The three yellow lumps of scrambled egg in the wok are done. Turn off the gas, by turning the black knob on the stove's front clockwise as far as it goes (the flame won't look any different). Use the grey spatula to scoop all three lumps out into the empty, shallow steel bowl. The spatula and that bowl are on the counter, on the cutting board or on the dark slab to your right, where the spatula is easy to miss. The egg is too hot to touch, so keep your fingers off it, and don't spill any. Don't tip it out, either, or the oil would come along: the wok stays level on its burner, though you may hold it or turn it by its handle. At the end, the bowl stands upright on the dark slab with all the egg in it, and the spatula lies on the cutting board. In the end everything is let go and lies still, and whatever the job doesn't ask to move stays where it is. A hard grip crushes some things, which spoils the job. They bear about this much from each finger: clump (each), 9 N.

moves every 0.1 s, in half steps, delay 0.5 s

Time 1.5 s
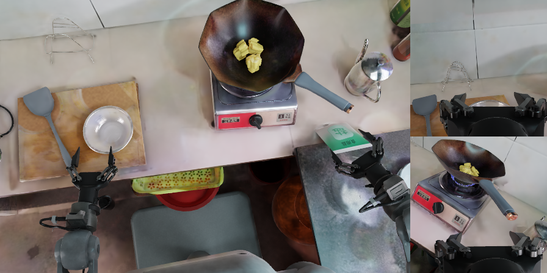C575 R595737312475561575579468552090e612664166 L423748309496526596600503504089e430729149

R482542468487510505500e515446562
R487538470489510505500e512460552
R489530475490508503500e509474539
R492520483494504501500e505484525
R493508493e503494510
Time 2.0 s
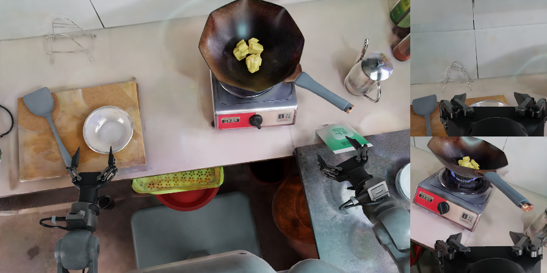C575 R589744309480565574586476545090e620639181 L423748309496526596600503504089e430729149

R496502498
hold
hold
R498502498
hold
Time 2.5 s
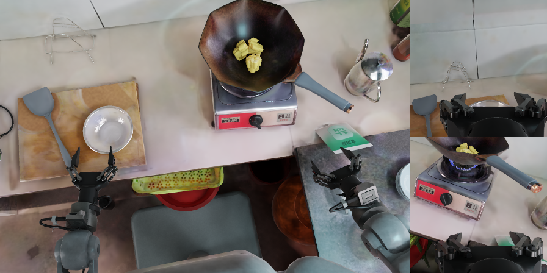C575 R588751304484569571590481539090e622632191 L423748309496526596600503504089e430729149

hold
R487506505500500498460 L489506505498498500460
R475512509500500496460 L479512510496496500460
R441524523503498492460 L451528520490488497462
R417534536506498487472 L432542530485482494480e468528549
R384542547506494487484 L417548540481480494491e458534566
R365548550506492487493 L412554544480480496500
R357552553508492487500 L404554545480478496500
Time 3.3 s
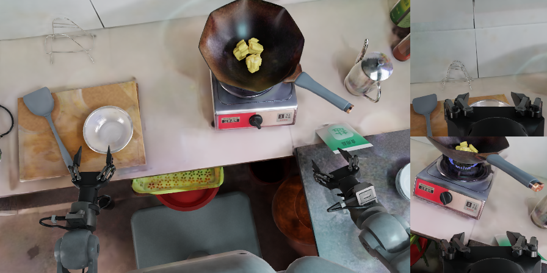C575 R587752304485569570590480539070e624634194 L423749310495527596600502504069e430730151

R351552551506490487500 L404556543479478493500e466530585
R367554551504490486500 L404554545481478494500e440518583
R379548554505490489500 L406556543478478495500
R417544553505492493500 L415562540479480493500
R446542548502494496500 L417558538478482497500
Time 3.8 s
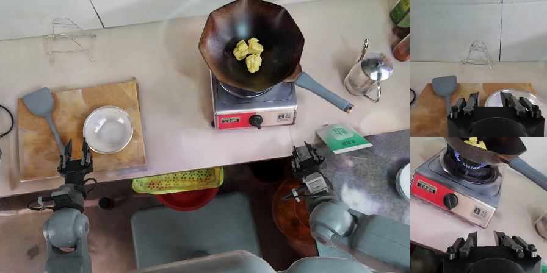C575 R569761314498567574586464535033e633654225 L404761318482543589598499520041e423737165

R482538546 L445562524482484496500e440484561
R495532546 L468556514486488498500
R502522534 L492546503490492497500
R501514524 L500528502494494497500e478490514
R501506512 L500514500e473486505
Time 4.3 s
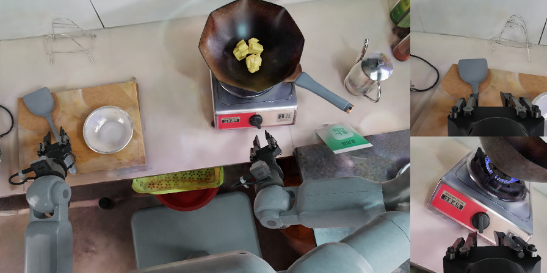C575 R545773326502565576580454538033e621678268 L381775328469560574592498539041e407739184

R501502506
hold
hold
hold
hold
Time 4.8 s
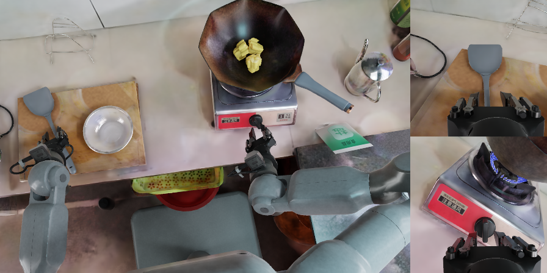C575 R544780334502564576580453538033e617681273 L375785331465567565588500548041e399737193

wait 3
R500504502500498498494
R500508504500498496494
R500506502499506508488
R500504498498512518488
R504500498496520530488
R504500498494526537489
R504500498493528539491
R502500496495528542493
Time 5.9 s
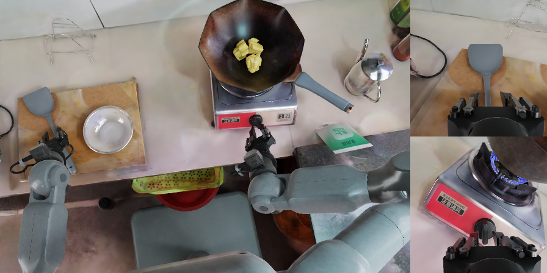C575 R544781335502564577580453537027e616682273 L375786331464567565588500548041e398736194

R502500496495526542495
R500500496493526541495
R500500496493526541504
R500500496493526541500
R501500494493524541500
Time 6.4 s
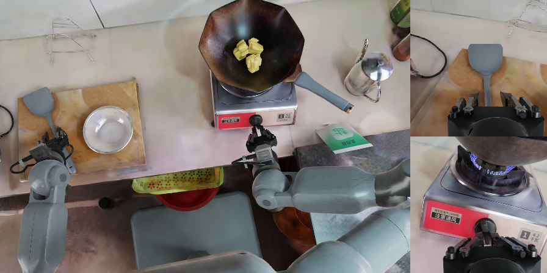C575 R544781335497567574596482520013e620680269 L375786331464567565588500548041e398736194

R500500496493524541500
R500500496493526541500
R499500494495526542500
R499500494495524542500
R499502494493524541500
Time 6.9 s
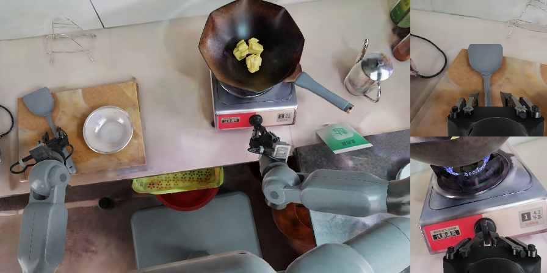C575 R544781335488568573597525493013e624678262 L375786331464567565588500548041e398736194

R498500496493524541500
R496500496495524542500
R496500496496520538500
R497500494496518534500
R496500496496516530500
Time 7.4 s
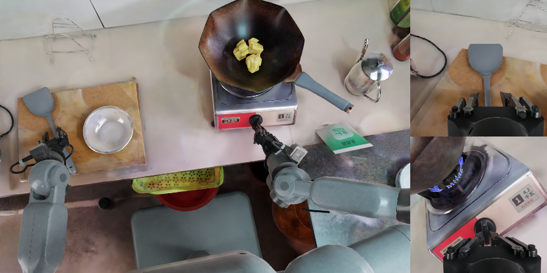C575 R544781335480565573578556472012e627676257 L375786331464567565588500548041e398736194

R496500496497514526500
R496500496497514524500
R495500495497514524500e504512484
R500500500500500500500
R500500500500500500500
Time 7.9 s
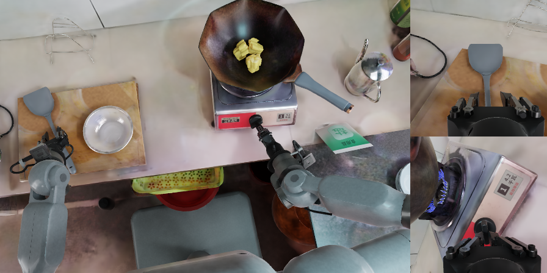C575 R544781335474560575547576456012e629675253 L375786331464567565588500548041e398736194

R498498500499504506500
hold
hold
hold
R498498500500500500528 L498506500
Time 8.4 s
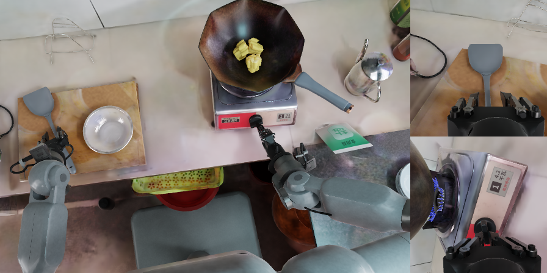C575 R544781335472557577533581452012e629676251 L375786331464567565588500548041e398736194

R500500500500500500528 L496512502
R501494492500500500521 L494522501500498500500e471482505
R504490484500500500506 L494528503e463478508
R511482473 L494530499
R516478464 L498528500
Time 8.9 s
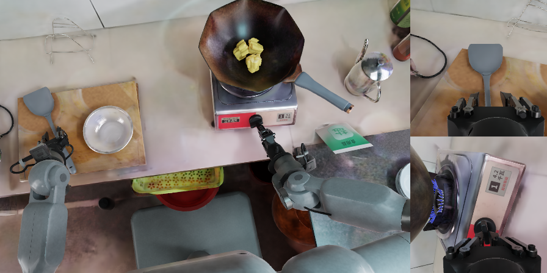C575 R544781335472557577531582451015e629676251 L375786331464567565588500548041e397736194

R516482470 L500520500e477484505
R513490477 L500514500e471480507
R507496489 L498506498
R503500494 L502504498
R502502496
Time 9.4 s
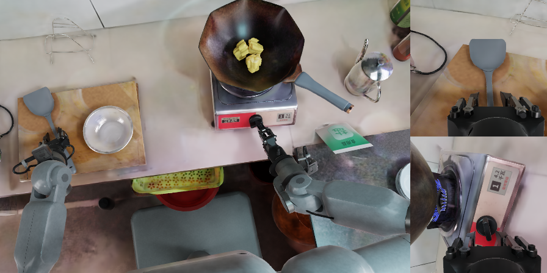C575 R545778332472556578530582452040e630674249 L374791332463567565587500549041e393733195

R502502496
R502502496
hold
L502500500500498500460
L502500500500498500460
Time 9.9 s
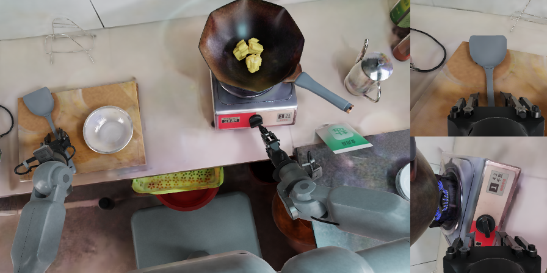C575 R546776328472557578531582451040e631670247 L374793332464567565587500549041e390731195

L504500500500500500472
L500500500500500500488
L500500500500500500488
L500500500500500500488
hold
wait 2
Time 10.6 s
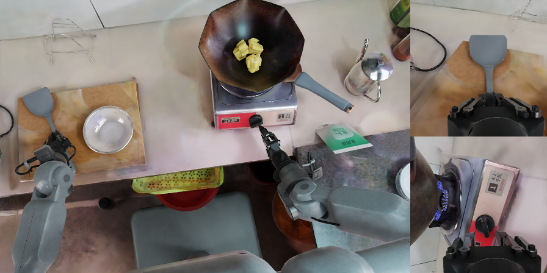C575 R546776328472557577531582451040e631670247 L374794331463567565587500549013e390731196

hold
R498500500500498498500 L500488500
R496498502503496494500 L500478500
R490496501506490487500 L505452505e471478503
R482494500508484481500 L509434507502500502490e463470506
R476490499511482479500 L542412519504506502490
R476490499511482477500 L572408523502508500490
R476490499509482477500 L595422527504510498490
R476490501511482477500 L601438530504510498490e495498542
R475488503511482477500 L614466528502512500490e496498550
R474492499511480477500 L615476534504514502490
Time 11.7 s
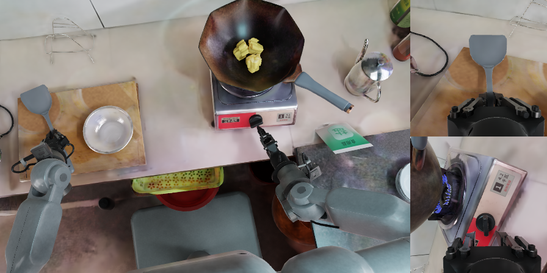C575 R545776328473557578544579458040e631671247 L376785331463567564587501549013e386728197

R474488501511480477500 L623490531502514498490
R476492499509482475500 L623494531500512500490
R474488501511482477500 L621492531502512500490e524510565
R472490501511480477500 L621496531502512500490e518500567
R476492499511480477500e496518500 L613502530500512502490
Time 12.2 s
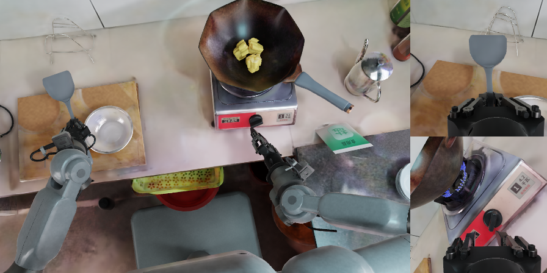C575 R541774327473556578567569474040e630674250 L400772337469567567591501541013e387729205

R476490501511482477500e496520498 L615508530500512500490
R480494496509482475500 L606522527500510500490e538506557
R476492495509482477500 L602534524500508500490e532500556
R476490499511482477500 L594548523500508502490
R476490501511482477500 L590558523500508500490
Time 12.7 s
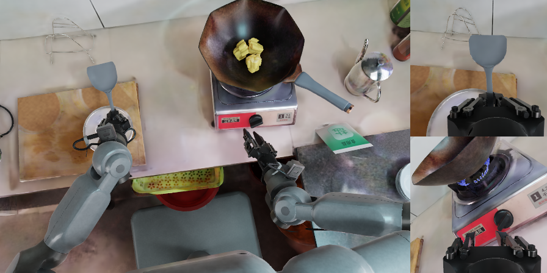C575 R535771327471554579586551496040e629677252 L435771345478567571596501529013e397734221

R476490501511482477500 L576564519
R476488501511480475500 L564562518500504502490
R476490499511480475500 L543556511e519494530
R478488501511482477500 L521550507e505490525
R480490502510486481500 L503542506
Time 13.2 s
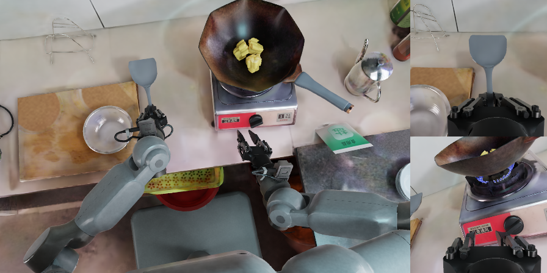C575 R531770326471554579594532512040e628680253 L459779350484567573598500522013e407736232

R482490502508488485500 L500540504
R486494500505490489500 L498530502
R490492503505494495500 L498520500
R496496504 L500508502
R498496504
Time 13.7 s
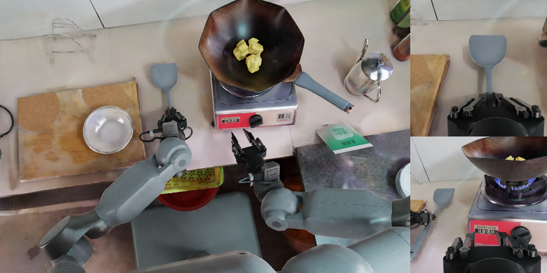C575 R527768326470554579595509530040e626682255 L472794353486567573598501519013e415737238

R498496504
R498498504
R498498502
hold
hold
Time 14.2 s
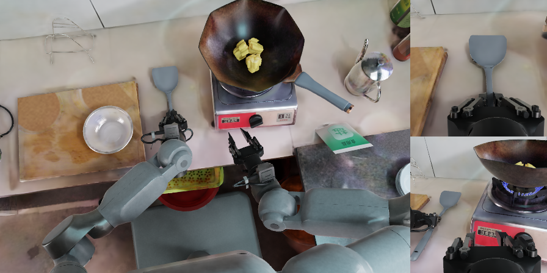C575 R525767325470553579594501535040e626683256 L472799353485567573598501519013e416738238

hold
L500500500500500500515
L500500500500500500515
L500500500500500500512
hold
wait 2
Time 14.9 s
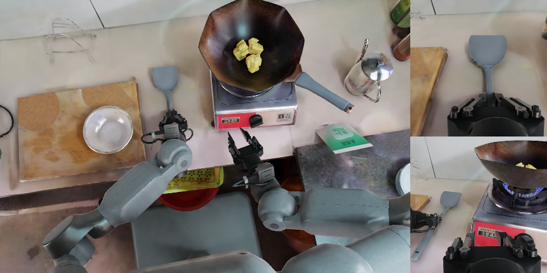C575 R524767326469553579594501535040e626683256 L472799353485567573598501519014e416738238

hold
L500488496
L501478494
L497460488502504500500
L494450483502506502500
R491500505 L475448469503524512500
R483500510 L461450457505544523500
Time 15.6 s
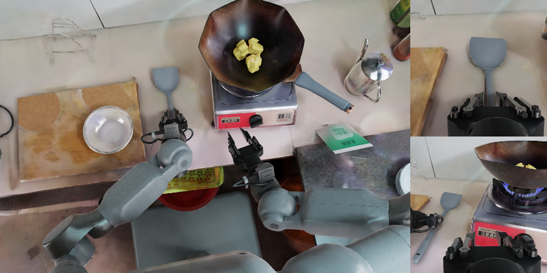C575 R524767326469553579594501535040e625683256 L472799353485567573598501519026e415737238

R459498521500504500500 L442452449509552529500e355420479
R442498531502506500500 L450450446509556529500e359400483
R417494536504506504500 L448450445508556531500
R413496540502506504500 L446452445507554529500
R406494541502506504500 L446454443507556529500
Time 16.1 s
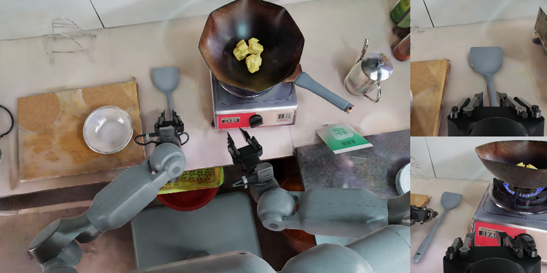C575 R523767326470553579593501536040e623687259 L466788347492564576599510502026e402731235

R410494542504506502500 L444454445506554531500e414374458
R411498540502506502500 L444458443506554531500e431378452
R413502540502506504500 L446456447506554531500
R415506540502506504500 L440468449504552531500
R421516537502506502500 L439472454504550533500
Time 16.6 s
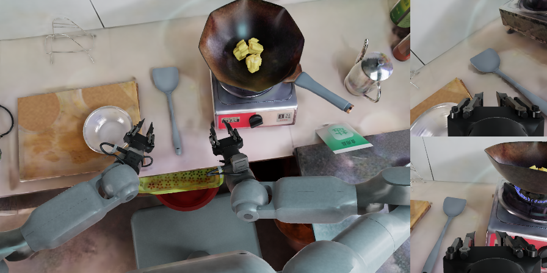C575 R509768334475553581596500529040e612699268 L453777335513560579585534460026e373709227

R428526534 L431488458502548536500
R432534532502504502500 L432496462499546538500
R440542533e429544502 L425512467499542542500
R442550529500504502500e430544496 L425520473499542542500
R455560521498506500500 L425530473497540544500
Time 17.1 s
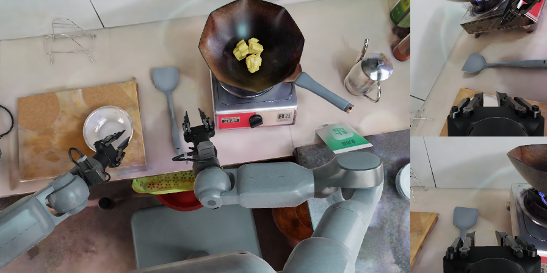C575 R490769344480551583597500524040e593712279 L439768321534562570542556429026e358682214

R458560517 L422534477497538546500
R473554511 L447538488496528534500
R488550503 L466540502497518524500
R498538498 L489534507499510512500
R500526496 L499524508e503520510
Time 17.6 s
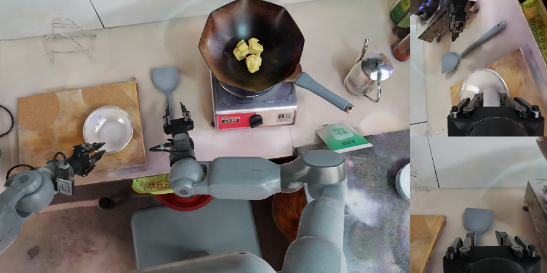C575 R476779352483550585598500520040e576721281 L421769312535576554486561422026e356672205

R500514496 L500514502e502516500
R500508496 L500506500
R498504498
R500504498
hold
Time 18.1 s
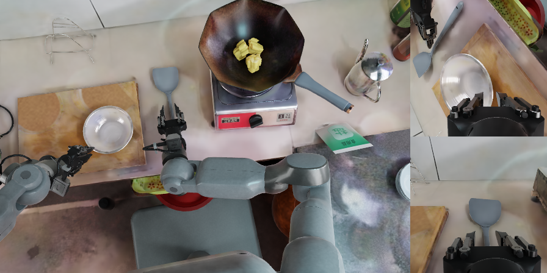C575 R471789354483550585598500519040e568726280 L411777311526585547458553427026e356672207

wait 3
R502504500 L500504502
R502508498 L499506506
R502512498 L499508506
R502510498 L499506506
R502508498 L500506504
R500508498 L502508504
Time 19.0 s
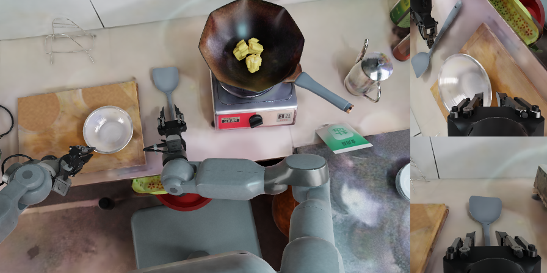C575 R471791354483551585598501519040e568726280 L411779311526585546458553426026e356674208

R502510498 L501510506
R500508498 L500508504
R500508498 L500508502
R500510498 L502510502
R500512496 L504510504
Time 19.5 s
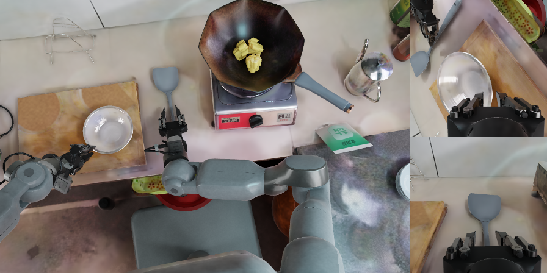C575 R472793354483551585598501519040e568727279 L411780313526585546458553426026e356675209

R500510496 L502508502
R498508498 L502508502
R498508500 L502510502
R498510500 L502510502
R500510498 L502510502
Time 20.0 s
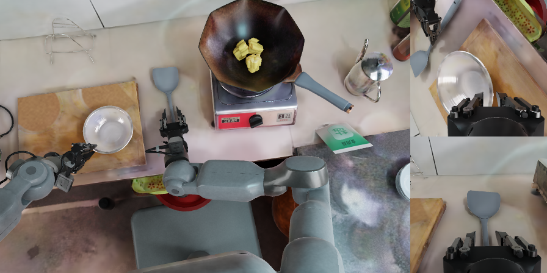C575 R472795354483550585598501519040e568727279 L411782314526585546458553427026e357676211

R500508498 L502510502
R498508498 L502510502
R498508500 L502510502
R498506500 L502508502
R498506500 L502506500
